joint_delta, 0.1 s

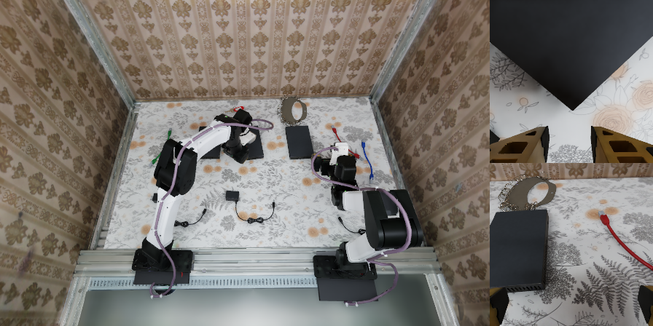R joints 2 88 23 41 3 1, 387 -286 97, 91 1 -41, 2 -100 1, 93. L joints -33 129 105 -57 1 6, 404 70 46, 11 -8 -99, -58 -81 0, 31. Camera -161 -9 975, 50 5 -86, 4 -100 -3

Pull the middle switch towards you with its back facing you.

L500510483528501499499
